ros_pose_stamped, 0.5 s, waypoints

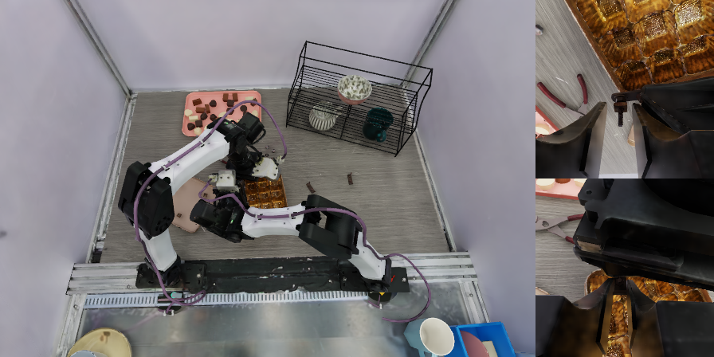R 271 107 110, 98 -10 -17, -6 -98 18, 14. L 302 102 116, 4 -19 -98, -96 25 -9, 27. Camera -133 0 939, 45 2 -89, 2 -100 -1
right_pose: {position: {x: 0.2706, y: 0.1067, z: 0.1104}, orientation: {x: 0.766, y: 0.032, z: 0.636, w: 0.089}}
right_gripper: {position: 0.0138}
left_pose: {position: {x: 0.3024, y: 0.1018, z: 0.1156}, orientation: {x: 0.604, y: -0.791, z: 0.090, w: 0.042}}
left_gripper: {position: 0.0273}

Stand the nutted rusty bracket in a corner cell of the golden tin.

right_pose: {position: {x: 0.2692, y: 0.1086, z: 0.1076}, orientation: {x: 0.771, y: 0.038, z: 0.630, w: 0.082}}
right_gripper: {position: 0.0000}
left_pose: {position: {x: 0.2996, y: 0.1114, z: 0.1639}, orientation: {x: 0.606, y: -0.789, z: 0.084, w: 0.047}}
left_gripper: {position: 0.0282}
